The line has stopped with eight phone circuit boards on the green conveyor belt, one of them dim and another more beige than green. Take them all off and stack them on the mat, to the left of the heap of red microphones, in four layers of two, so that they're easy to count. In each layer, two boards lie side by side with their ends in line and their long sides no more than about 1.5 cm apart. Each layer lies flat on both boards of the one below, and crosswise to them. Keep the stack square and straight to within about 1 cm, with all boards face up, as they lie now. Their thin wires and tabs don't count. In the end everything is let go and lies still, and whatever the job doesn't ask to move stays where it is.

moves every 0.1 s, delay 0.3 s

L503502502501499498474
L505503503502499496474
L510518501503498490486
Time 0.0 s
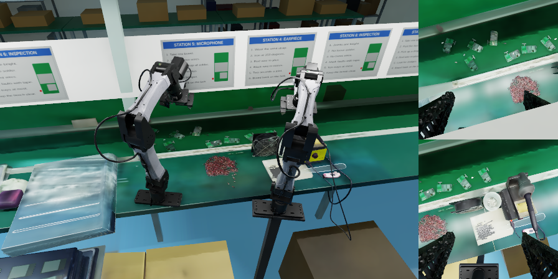C539 R594652481501589546600503491094 L469650488506589545599499490094

L513530498503496485500
L514546494503493480500
L516553498504490476500
L509564508502483476500
L503570518501477477500
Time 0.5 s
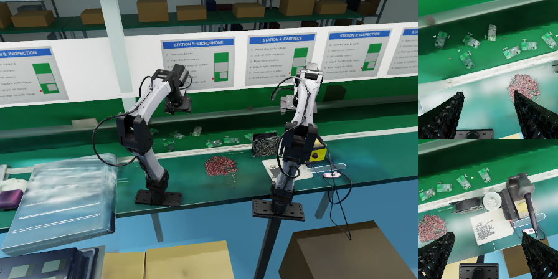C539 R594652481501589546600503491094 L470660486509590542599494492069

L493570529495471491500
L486569534489469504500
L482555539485471517500
L476549535483473527500
L474528538486475533500
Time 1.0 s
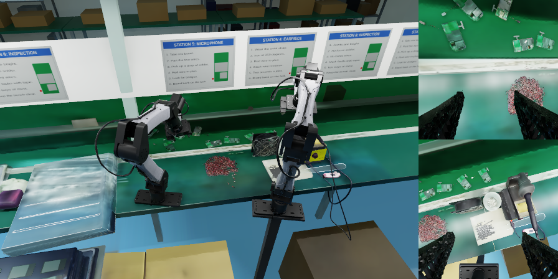C539 R594652481501589546600503491094 L470691485515593534596478517069

L474517536487477536500
L472514532486478535500
L470514527484478534500
L475512528485478524500
L479511531486477514500
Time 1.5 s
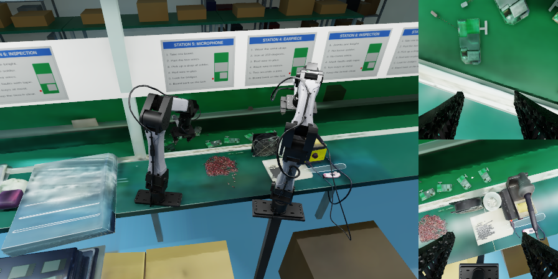C539 R594652481501589546600503491094 L468712505479597511587513547069

L481504536491475495500
L482499541495473479500
L483493535500476470500
L488491530502481467500
L494501515500488474500
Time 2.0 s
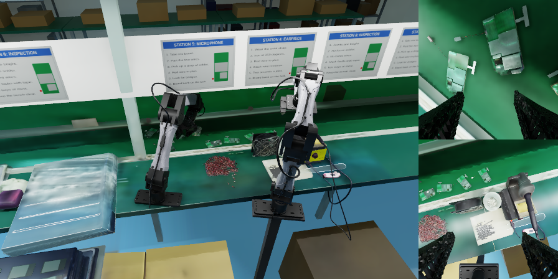C539 R594652481501589546600503491094 L466720529469595497570525567069

L498510510500492481500
L502520501497496489500
L502524498497498494500
L501526492494499498500
L500526488493500499500
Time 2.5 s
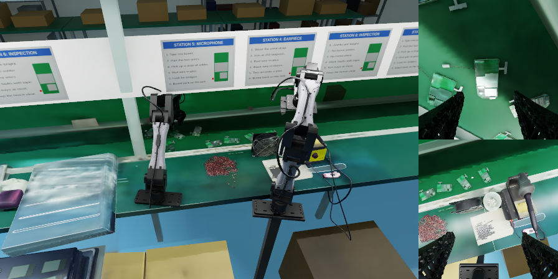C539 R594652481501589546600503491094 L458714544501600503557497582069

L499520489493500500500
L498516490494500500500
L498513491495499500500
L498512491495499500500
L498512490494499500500
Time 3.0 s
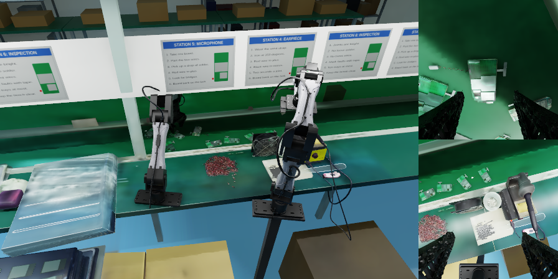C539 R594652481501589546600503491094 L459718544504600503556495582069

L498511491495500500500
L498510491495500500500
L498508492495500500500
L498504494496499500500
L499501495
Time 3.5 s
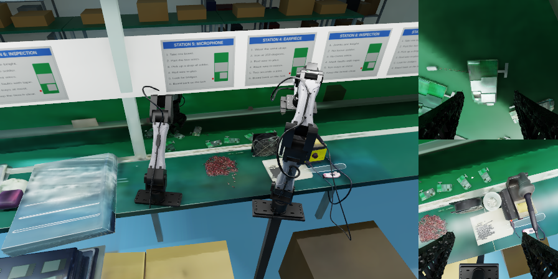C539 R594652481501589546600503491094 L459720544504600502556496583069

L499498496
L500496498
L500496499
L500496501
L500496502
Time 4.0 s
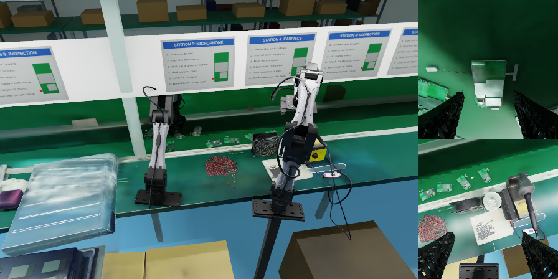C539 R594652481501589546600503491094 L458723542504600498556499583069

L500496503
L500498502
L500499501
hold
hold
